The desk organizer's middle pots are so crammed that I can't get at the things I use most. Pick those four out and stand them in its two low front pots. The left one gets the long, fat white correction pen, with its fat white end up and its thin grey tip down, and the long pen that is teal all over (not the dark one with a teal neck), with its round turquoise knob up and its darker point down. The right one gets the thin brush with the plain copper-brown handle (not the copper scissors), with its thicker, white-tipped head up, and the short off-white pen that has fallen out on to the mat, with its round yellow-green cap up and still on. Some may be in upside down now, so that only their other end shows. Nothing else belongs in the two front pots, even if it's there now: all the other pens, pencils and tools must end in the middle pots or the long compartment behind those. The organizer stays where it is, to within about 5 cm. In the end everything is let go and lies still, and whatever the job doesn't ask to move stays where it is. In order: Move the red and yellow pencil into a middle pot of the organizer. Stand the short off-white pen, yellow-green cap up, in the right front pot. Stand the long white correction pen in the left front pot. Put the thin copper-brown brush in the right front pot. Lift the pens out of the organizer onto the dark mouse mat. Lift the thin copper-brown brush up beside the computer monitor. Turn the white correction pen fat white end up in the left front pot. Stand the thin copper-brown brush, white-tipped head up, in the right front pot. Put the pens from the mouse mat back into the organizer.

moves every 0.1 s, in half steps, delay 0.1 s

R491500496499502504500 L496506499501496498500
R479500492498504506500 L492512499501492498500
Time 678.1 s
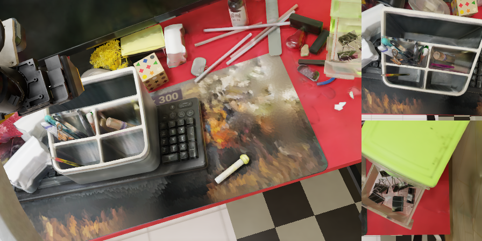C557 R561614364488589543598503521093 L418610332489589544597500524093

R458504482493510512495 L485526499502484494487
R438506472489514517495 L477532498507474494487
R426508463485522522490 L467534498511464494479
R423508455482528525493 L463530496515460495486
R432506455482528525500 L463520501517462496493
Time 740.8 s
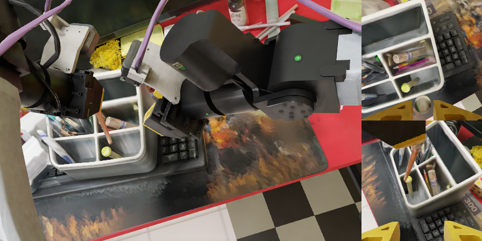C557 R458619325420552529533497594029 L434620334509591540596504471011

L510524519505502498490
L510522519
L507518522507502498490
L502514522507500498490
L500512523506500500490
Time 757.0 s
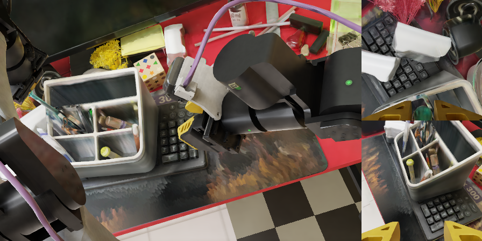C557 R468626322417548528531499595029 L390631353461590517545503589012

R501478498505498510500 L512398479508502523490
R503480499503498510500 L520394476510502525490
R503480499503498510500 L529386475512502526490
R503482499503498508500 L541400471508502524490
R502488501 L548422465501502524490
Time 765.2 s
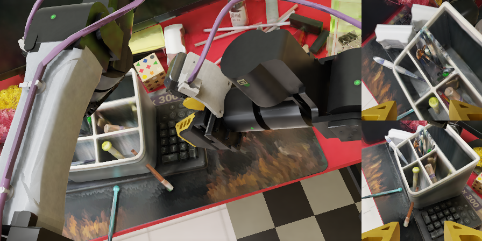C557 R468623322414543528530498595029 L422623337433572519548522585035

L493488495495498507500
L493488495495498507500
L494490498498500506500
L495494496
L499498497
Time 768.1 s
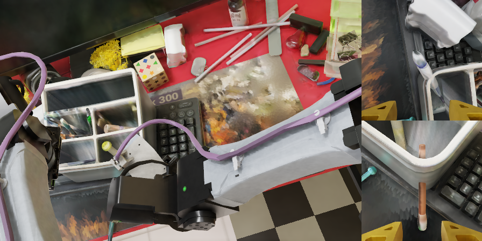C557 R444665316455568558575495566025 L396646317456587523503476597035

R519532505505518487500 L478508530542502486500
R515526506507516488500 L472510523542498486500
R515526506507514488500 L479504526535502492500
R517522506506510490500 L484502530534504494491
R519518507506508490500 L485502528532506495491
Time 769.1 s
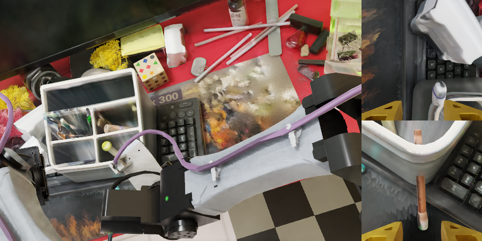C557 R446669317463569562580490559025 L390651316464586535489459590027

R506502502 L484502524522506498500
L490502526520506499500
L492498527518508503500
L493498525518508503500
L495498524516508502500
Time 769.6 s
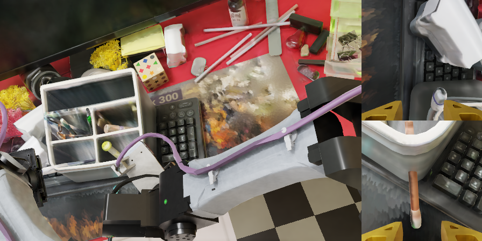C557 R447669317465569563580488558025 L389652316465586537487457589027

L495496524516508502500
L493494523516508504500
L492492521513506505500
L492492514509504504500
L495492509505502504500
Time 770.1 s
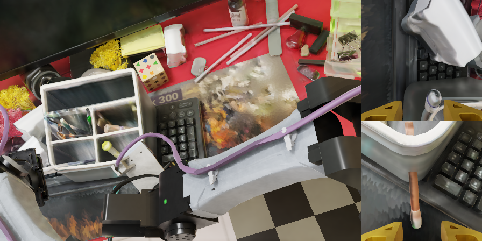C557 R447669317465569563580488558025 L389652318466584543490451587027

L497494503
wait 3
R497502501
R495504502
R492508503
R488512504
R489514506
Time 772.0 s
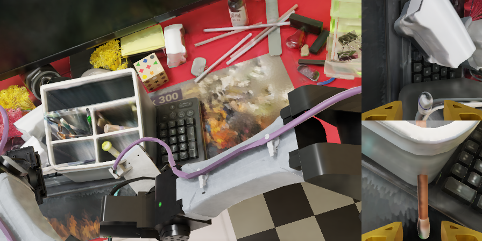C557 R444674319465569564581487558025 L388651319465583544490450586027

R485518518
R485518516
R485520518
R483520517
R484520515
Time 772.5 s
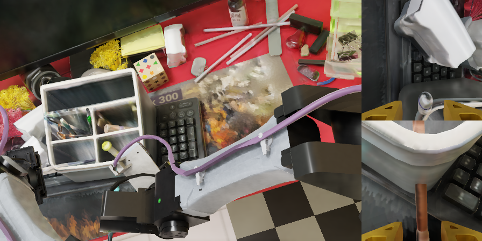C557 R443676321465568564581487558025 L388651319465583544490450586027

R484516513
R487514512
R488512510
R490512509
R491512507
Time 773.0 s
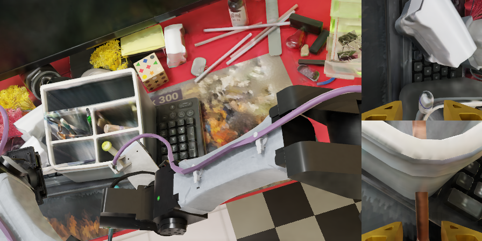C557 R442677322465568564581487558025 L389651318466583544490450586027

R491512507
R491512507
R491512507
R493510506
R495504502
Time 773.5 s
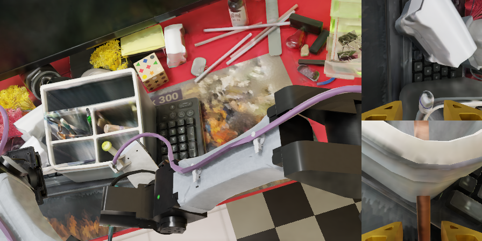C557 R441678323465569563580488558025 L389652318466583544490450586027

R496500499
hold
hold
hold
hold
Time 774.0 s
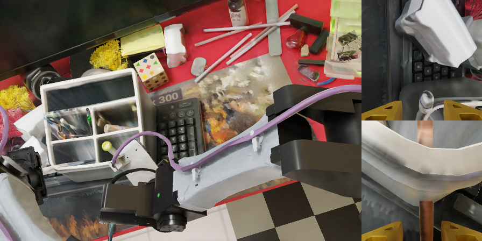C557 R441678323464569563580489559024 L389651318466583544490450586027

R502500501
R506500502
R506500502500500500476
R506500502500500500476
R506500502500500500491
R506500502500500500491
R506502502500500500491
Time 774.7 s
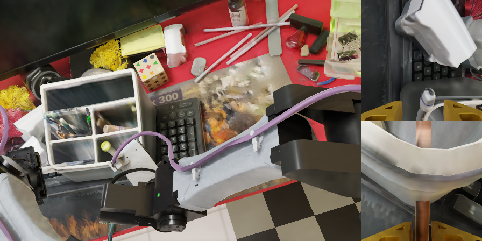C557 R440678323464569563580489559010 L389651319465583544490450586027

R506500502
R506502500
R506500500
R508500501
R508500501
R508500501
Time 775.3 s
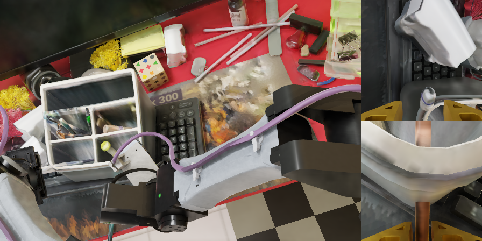C557 R440678323463568563580490559010 L389651319465583544490450586027

R508500501
R508500501
R508500501
R508500501
R506500500
R504500500
R504500500
R504500500
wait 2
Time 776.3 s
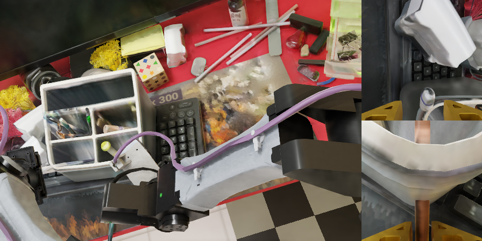C557 R441678323463569562580489559010 L389651319465583544490450586027

hold
hold
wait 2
R501498498497502497491
R503498497494502493491
R505500491486502491491
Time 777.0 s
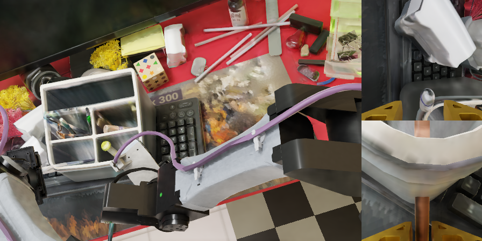C557 R442679323465570562580488559010 L389651319465583544490450586027

R505500487481504488491
R498498489481504493491
R496498488482504495491
R495502485484504496491
R491502486485504499491
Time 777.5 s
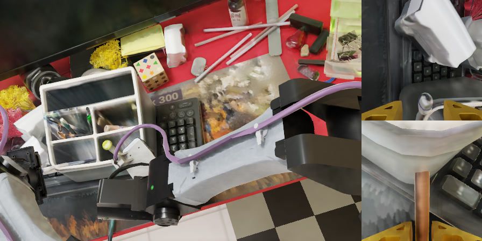C557 R446679321473579555579485560010 L389651319465583544490450586027

R489502485485506499491
R487504484485506501491
R486506486487504501491
R487510482487504499491
R487510482487504499491
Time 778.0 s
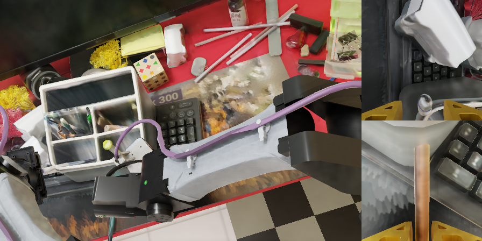C557 R448678318478584549579486560010 L389651319465583544490450586027

R485508484489504500491
R486512482489504500491
R486514480489504500491
R486514482489502500491
R484514481489502500491
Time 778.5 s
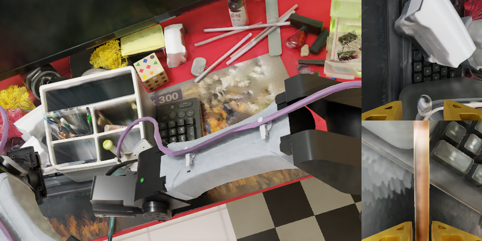C557 R451678316482588545580486559010 L389651319465583544490450586027

R483514478489502500491
R482512480491502501491
R483514478493502502491
R486518475493502502491
R483516476493502502491
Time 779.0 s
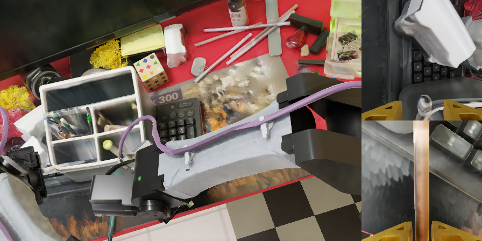C557 R453677314485590541580486559010 L389651319465583544490450586027

R485516477495502502491
R486514475495502502491
R483512476496500505491
R482508474496500505491
R484502475496500505491
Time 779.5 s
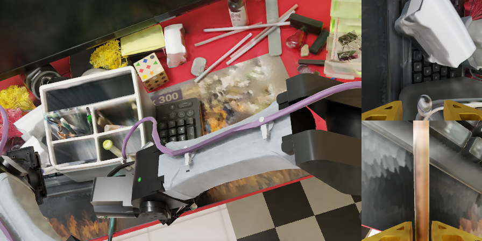C557 R454678313487591539581486558010 L389651319465583544490450586027

R485502477
R483496478498498506491
R483490478497498507491
R482488480499498508491
R480486479499500508491
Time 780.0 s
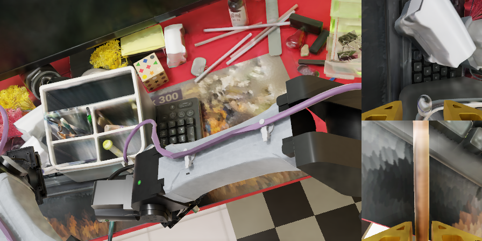C557 R455678312489592538580485558010 L389651319465583544490450586027

R479484481499500508491
R479484483498500510491
R473482486500498511491
R472482485499498513491
R472482485499498513491
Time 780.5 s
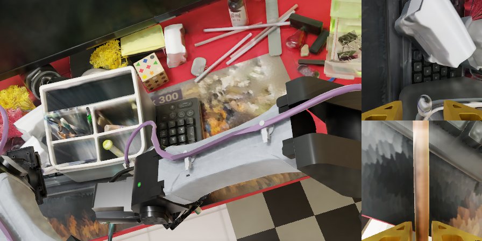C557 R456678311491592538580484558010 L389651319465583544490450586027

R472482485499498513491
R473482487499500513491
R475484493500500511491
R482490497499502508491
R487496501500500506491
R493500502
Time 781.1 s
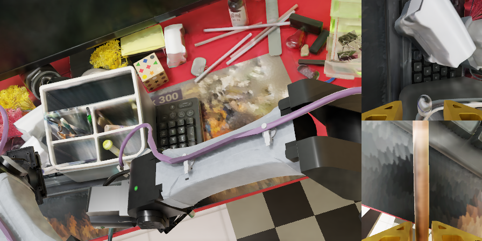C557 R453676309487592538580487558010 L389651319465583544490450586027

R496502500
hold
hold
R504502501
R504502501
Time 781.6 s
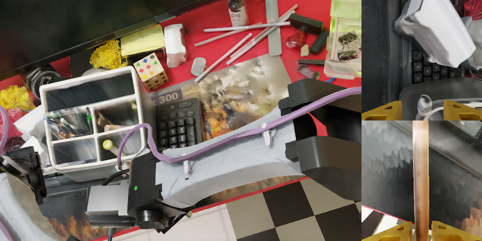C557 R452676309485591538581489558010 L389651319465583544490450586027

R504502501
R504502501
R506502502
R504502501
R504502500
R504502500
R504502501
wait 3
R501494498
R501490496
R502476494
R502462494
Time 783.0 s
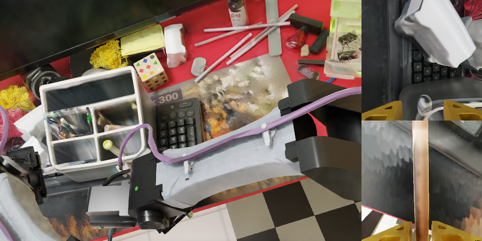C557 R453676309485591538581489558010 L389651319465583544490450586027

R503440493
R501420492497502501491
R498408499494502504491
R500404504489504506491
R505416519479508509491
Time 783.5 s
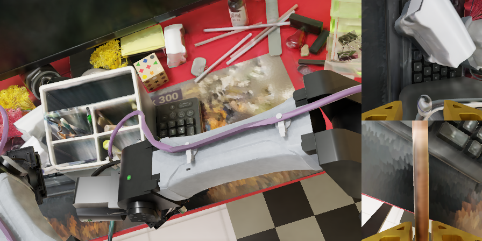C557 R451664308482591536581493559010 L389651319465583544490450586027

R504424529472510511491
R504436545465514514491
R499442547459514518491
R496446539455512523491
R489444534453512527491
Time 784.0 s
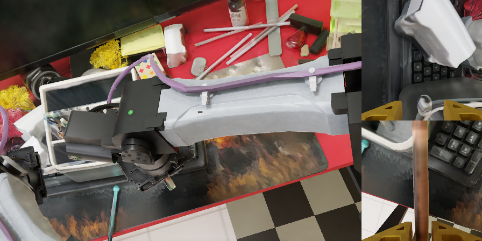C557 R451652318475595520587513549010 L389651319465583544490450586027

R482440530453510529491
R478436530452510531491
R478434528451510533491 L502502501
R480438529451512533491 L501502503
R482440530449512532491 L501506503
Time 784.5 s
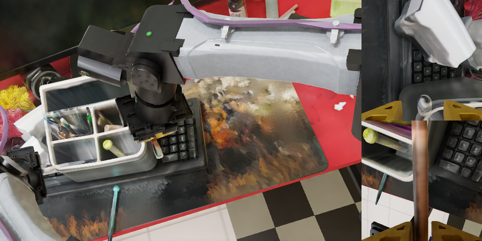C557 R449643328460592499586538533010 L389651319465583544490450586027

R478438528449514532491 L500508504
R476436529447514533491 L502512507
R476444529445512531491 L503516510
R475454531444512528491 L504520512
R473466532442512527491 L502526511
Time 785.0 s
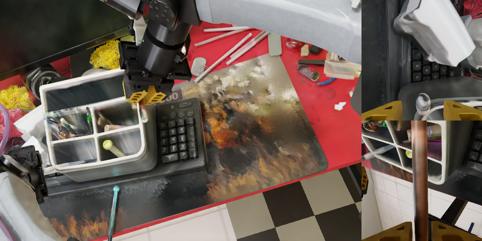C557 R448628338439578483577563511010 L389651319465583544490450586027

R470478533441512525491 L502530511
R467482537441510525491 L503534510
R464486527455506521491 L501532509
R464482527459506523491 L501532509
R467480526464504522491 L500532506
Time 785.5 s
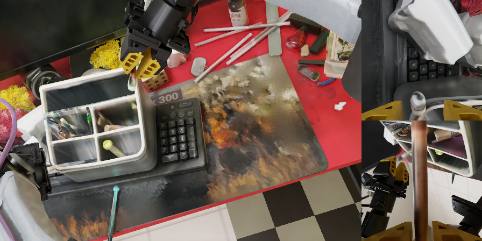C557 R447622344429563470569571486010 L390652321465582545491449585027

R465482529466504521491 L502534507
R470492529472504517491 L500532504
R470496527475504516491 L502532505
R472498523475502514491 L500530504
R474502522476502512491 L502530505
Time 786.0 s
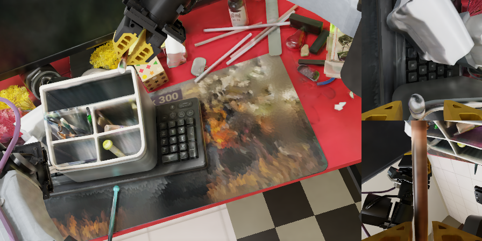C557 R445616347422552466561575474010 L390653322464582545491449585027

R475508525477502510491 L500530504
R476512523481500510491 L501530503
R476516523482500508491 L501532503
R476518523480500507491 L503532503
R478522519483500506491 L503530503
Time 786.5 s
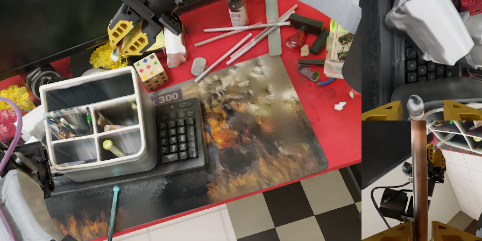C557 R444612349418546465556576468010 L390654322464582545491449585027

R480526518485498505491 L501528503
R482532514487498501491 L502528501
R482528513489496502491 L502528501
R482528513489496502491 L502528501
R482530513490496503492 L502524501
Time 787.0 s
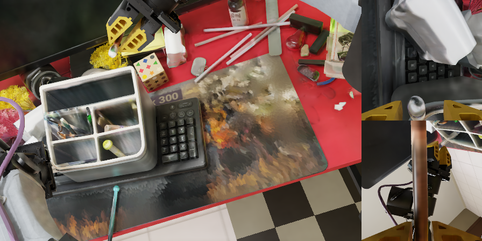C557 R443612350417543464555576465010 L390656322465582545490450586027

R484526513491498501491 L499512502
R490514509
R495500502
R498490499
R500488500
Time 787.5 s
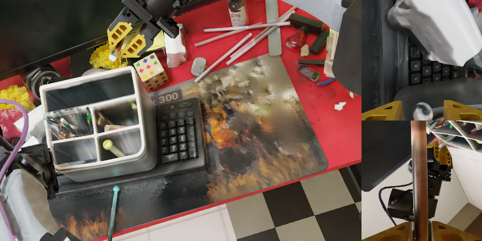C557 R442617352418542461556574462010 L390657323465582544490450586027

R500490500
R500494500
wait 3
L502504501
L501506503
L501506503500500500492
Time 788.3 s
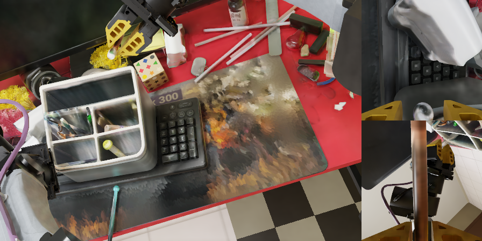C557 R441615352417541461555575462010 L390658323465583544490450586027

L499502502500500500492
L497498503
L497496503
L497496503
L497494503
L497494501502500501481
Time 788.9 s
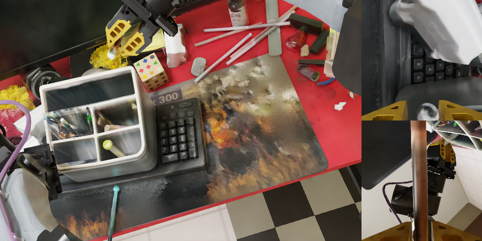C557 R441615352417541461555575462010 L391659323466583544490451586019

L497496501502500501481
L498498499500500500488
L498498499500500500488
L498498499500500500488
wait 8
L500496500
L498496499
L497494497
L495490496
L492486493
L488482491
L487482489
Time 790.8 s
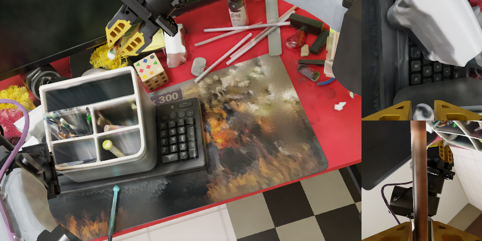C557 R441616352417541462555575462010 L389657323465583544490450586013

L488480487
L488480487
L489480485
L491482486
L492482486501504496490
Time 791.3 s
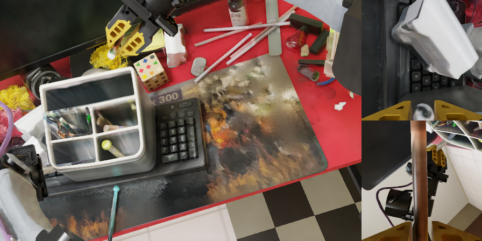C557 R441616352417541462555575462010 L385653320462582543490450586013

L492482486501506496490
L491480486500506494490
L489476483500506494490
L487474482500506494490
L488472480502506494490
